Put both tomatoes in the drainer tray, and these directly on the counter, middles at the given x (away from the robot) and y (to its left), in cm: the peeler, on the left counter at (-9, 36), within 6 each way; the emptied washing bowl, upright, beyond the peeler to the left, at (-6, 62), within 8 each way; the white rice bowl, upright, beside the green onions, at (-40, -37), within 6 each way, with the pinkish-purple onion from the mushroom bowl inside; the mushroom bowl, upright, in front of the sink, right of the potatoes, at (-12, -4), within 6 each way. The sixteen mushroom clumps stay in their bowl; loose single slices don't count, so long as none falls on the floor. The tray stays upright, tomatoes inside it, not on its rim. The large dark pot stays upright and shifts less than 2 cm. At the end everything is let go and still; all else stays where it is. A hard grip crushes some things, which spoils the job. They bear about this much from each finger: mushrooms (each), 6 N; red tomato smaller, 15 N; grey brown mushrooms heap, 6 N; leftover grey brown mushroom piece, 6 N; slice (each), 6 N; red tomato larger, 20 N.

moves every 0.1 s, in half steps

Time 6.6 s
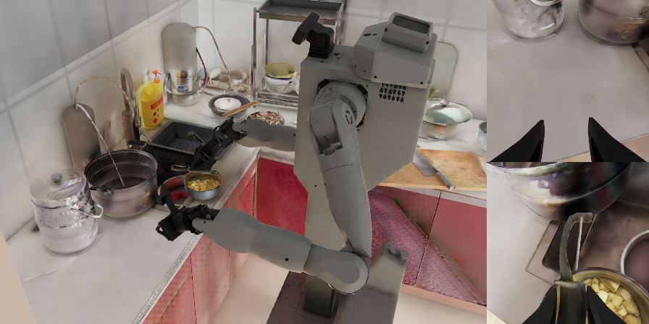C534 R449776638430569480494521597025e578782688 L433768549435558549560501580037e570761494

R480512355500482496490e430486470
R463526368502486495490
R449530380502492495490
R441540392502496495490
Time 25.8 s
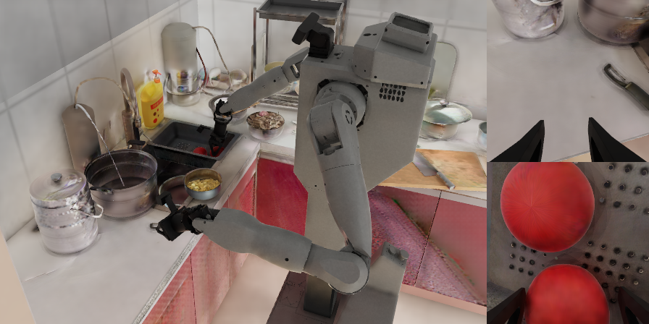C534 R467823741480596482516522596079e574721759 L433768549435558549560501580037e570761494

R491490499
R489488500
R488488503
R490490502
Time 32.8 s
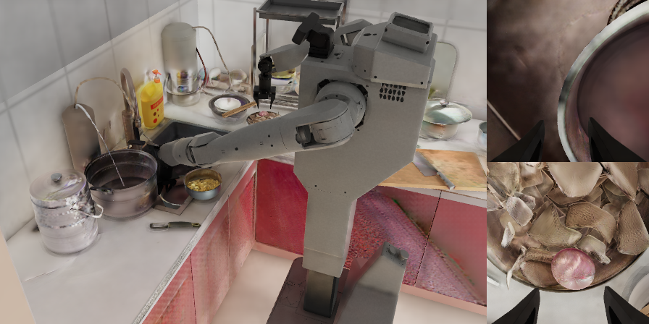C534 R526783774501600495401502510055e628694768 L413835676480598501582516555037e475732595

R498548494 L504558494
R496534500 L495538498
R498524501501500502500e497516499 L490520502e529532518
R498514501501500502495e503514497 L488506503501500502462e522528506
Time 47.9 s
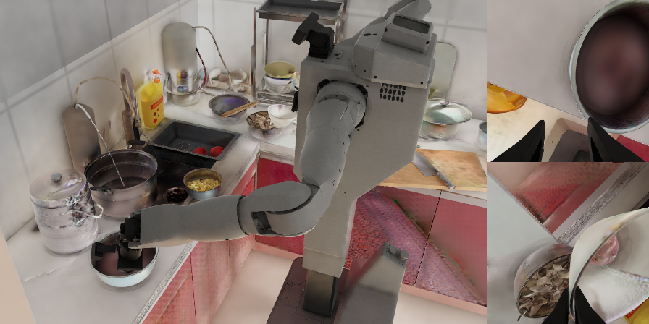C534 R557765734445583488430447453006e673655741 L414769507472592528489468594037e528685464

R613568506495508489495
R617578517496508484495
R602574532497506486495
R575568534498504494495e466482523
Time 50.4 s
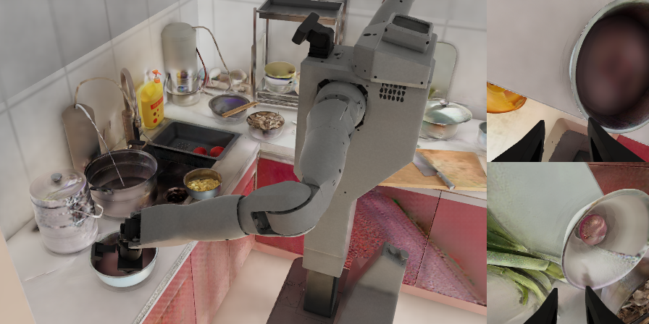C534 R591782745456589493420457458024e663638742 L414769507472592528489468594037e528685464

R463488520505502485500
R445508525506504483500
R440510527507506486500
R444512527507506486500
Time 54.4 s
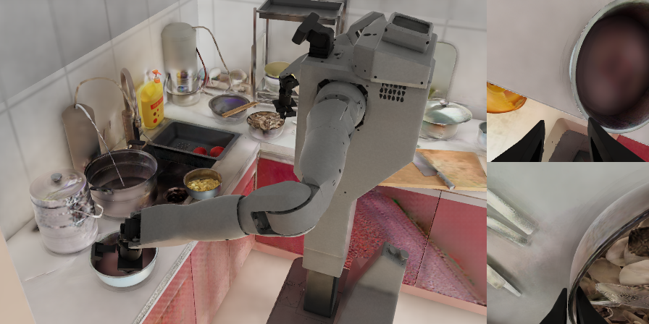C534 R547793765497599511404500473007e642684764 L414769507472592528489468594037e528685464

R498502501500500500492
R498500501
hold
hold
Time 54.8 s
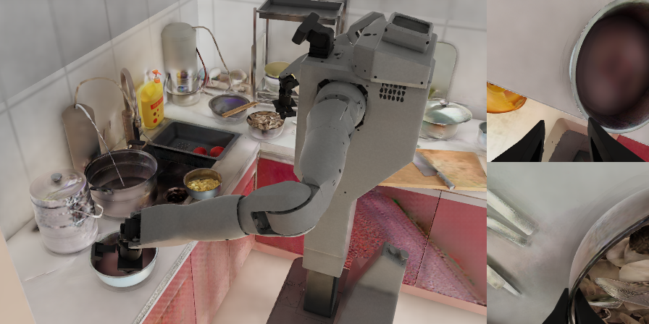C534 R547793765497599511404500473005e642684764 L414769507472592528489468594037e528685464

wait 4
R496478500
R492458497501498502496
R482454477499494503496
R464454461498492505496
R437460441497488508496
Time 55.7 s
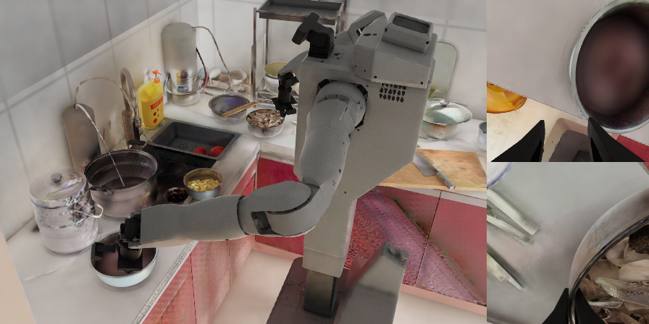C534 R546788762499599512404502471005e641684764 L414769507472592528489468594037e528685464

R430466429496486506496
R422478411496484506496
R420480405496484506496
R422482409498484505496
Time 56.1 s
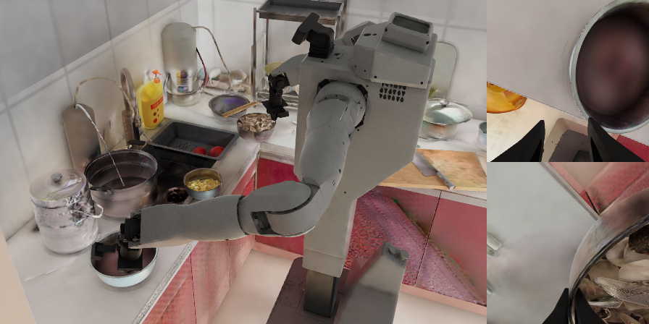C534 R534785747498599510407502463005e635697765 L414769507472592528489468594037e528685464

R424482414498484505496
R436482429498486505496
R446482442498488505496
R455486454500490504496e467556492
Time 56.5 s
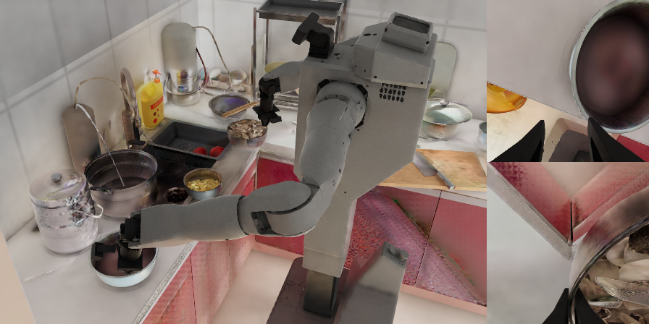C534 R523784733497600509410501455005e626711765 L414769507472592528489468594037e528685464

R460488465500490506496e473548492
R454494445499486507496
R452500429497482503496
R433498409495476504496
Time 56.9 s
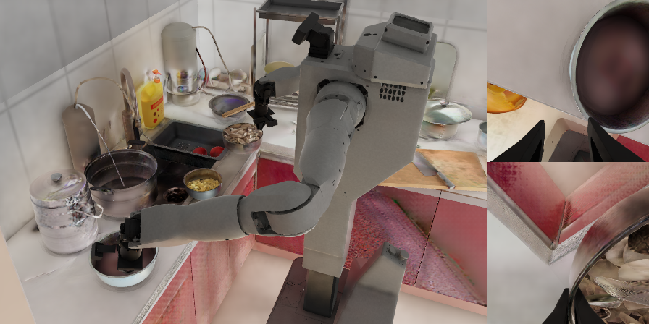C534 R517785725496599510414501448005e618722762 L414769507472592528489468594037e528685464

R421494402496474506496
R422496409500476504496
R425500412499476503496
R437506426501478502496e418536479
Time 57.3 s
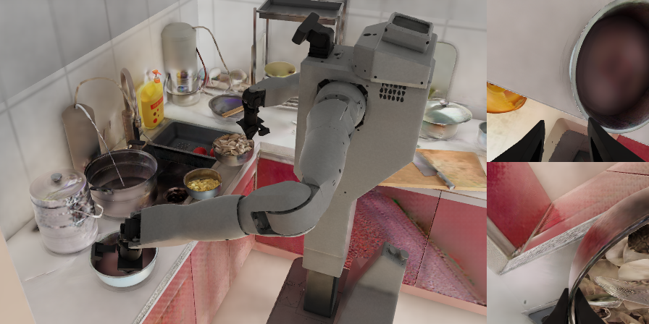C534 R505788709496600509423502436005e603736756 L414769507472592528489468594037e528685464

R448512441502482504496e432516487
R462512470502490504496
R474518493502496504496
R485518500
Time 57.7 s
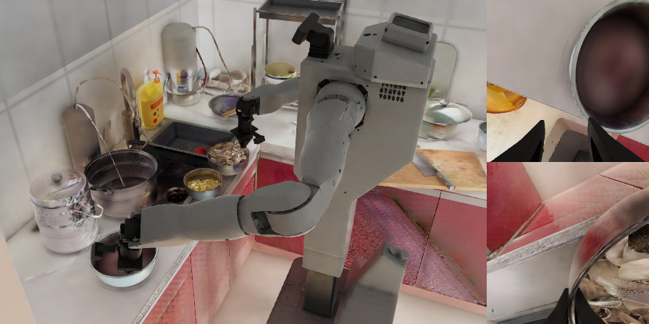C534 R500792702494599509427502432005e595739754 L414769507472592528489468594037e528685464

R495518498e495486509
R501510502501498502518e496480512
R498502501499498503518
R503502501500498500514
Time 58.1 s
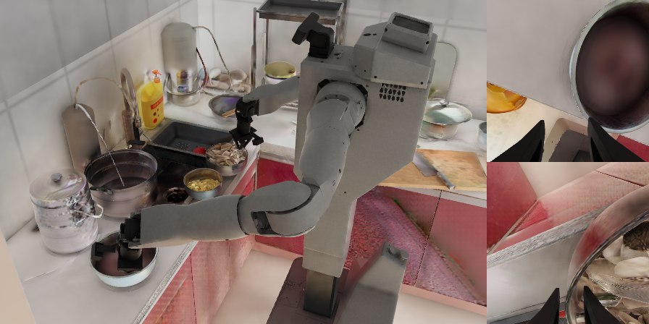C534 R498793702491599509428500431021e594737755 L414769507472592528489468594037e528685464

hold
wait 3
R502482504
R500464506501502502500
R501454508
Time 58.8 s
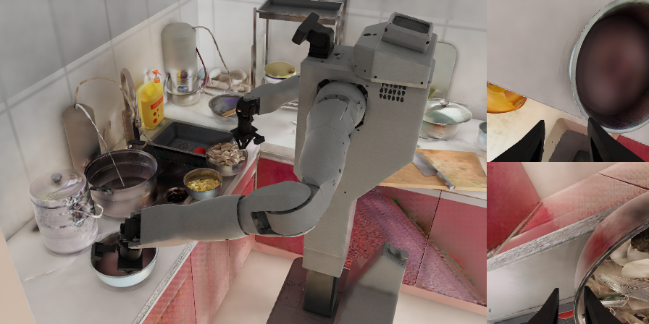C534 R499791703493599509428501431021e595736756 L414769507472592528489468594037e528685464

R499448503
R504446500e494460522
R512444497e497452525
R523432497497496510500
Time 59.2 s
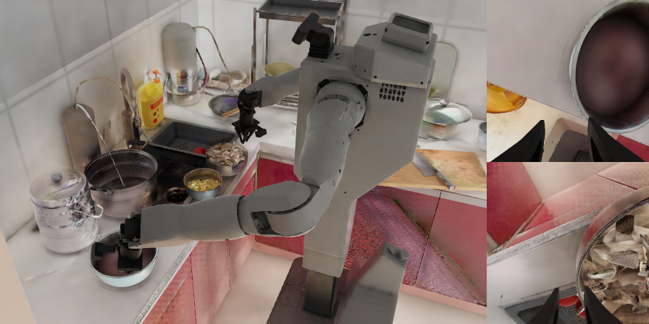C534 R501781702492599508428500431021e595730759 L414769507472592528489468594037e528685464

R531428492495496515500
R534444484493496514500
R530460479491496510500
R518482486495496504500
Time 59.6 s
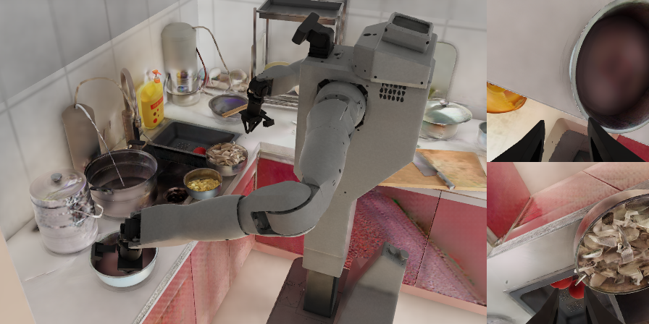C534 R506770700483598504430490429021e602723763 L414769507472592528489468594037e528685464

R509494494e505486507
Re497490503
hold
R494494500
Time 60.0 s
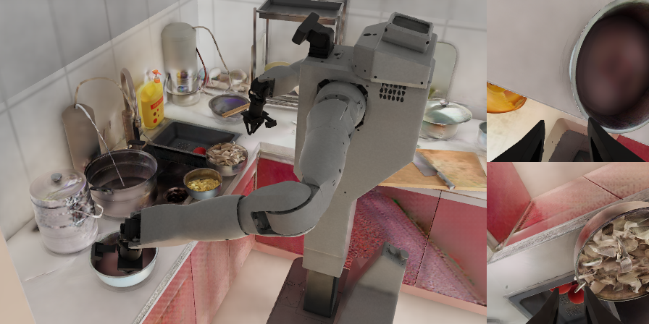C534 R508771698484599503431491428021e602722763 L414769507472592528489468594037e528685464

R496496500
hold
hold
hold
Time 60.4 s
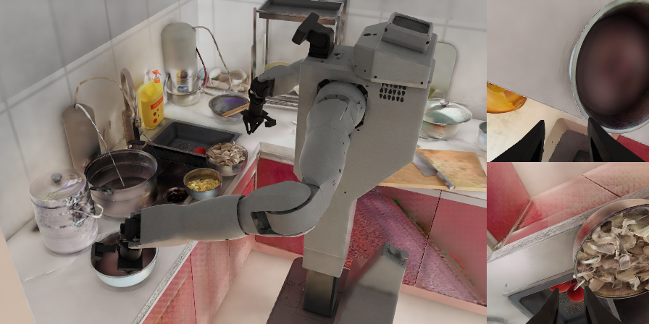C534 R508770698483599503431490428021e602722763 L414769507472592528489468594037e528685464

hold
hold
hold
hold
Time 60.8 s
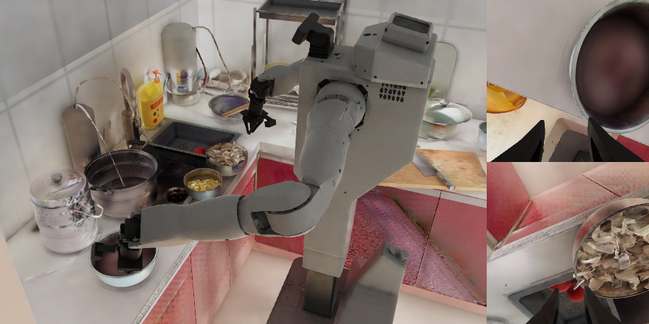C534 R507770698483598503431490428021e602721763 L414769507472592528489468594037e528685464

hold
hold
hold
hold
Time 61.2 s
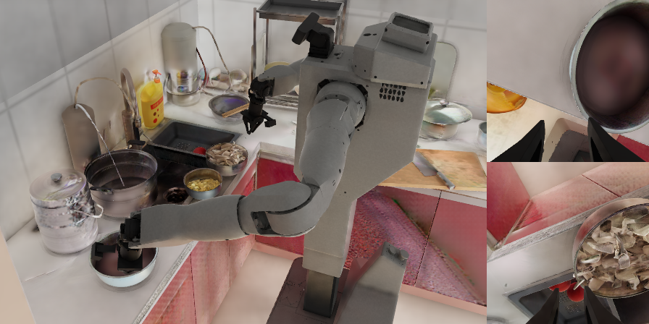C534 R507770698483598503431490428021e602721763 L414769507472592528489468594037e528685464

done
